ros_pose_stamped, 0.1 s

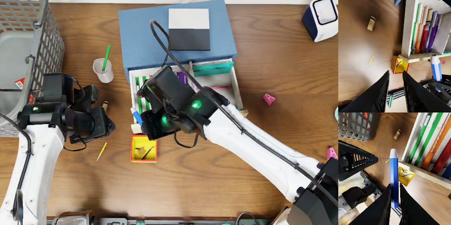R 246 94 172, 3 54 -84, 44 -76 -47, 15. L 255 198 149, 20 -40 -89, 16 -89 43, 27. Camera 33 39 898, 33 0 -94, 0 -100 0
right_pose: {position: {x: 0.2457, y: 0.0939, z: 0.1722}, orientation: {x: -0.936, y: -0.216, z: -0.076, w: 0.269}}
right_gripper: {position: 0.0155}
left_pose: {position: {x: 0.2552, y: 0.1978, z: 0.1491}, orientation: {x: 0.968, y: 0.103, z: 0.082, w: 0.216}}
left_gripper: {position: 0.0273}

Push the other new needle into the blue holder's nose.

right_pose: {position: {x: 0.2025, y: 0.0307, z: 0.1805}, orientation: {x: -0.882, y: -0.332, z: -0.010, w: 0.334}}
right_gripper: {position: 0.0000}
left_pose: {position: {x: 0.2324, y: 0.2295, z: 0.1019}, orientation: {x: 0.993, y: -0.085, z: 0.041, w: 0.073}}
left_gripper: {position: 0.0274}
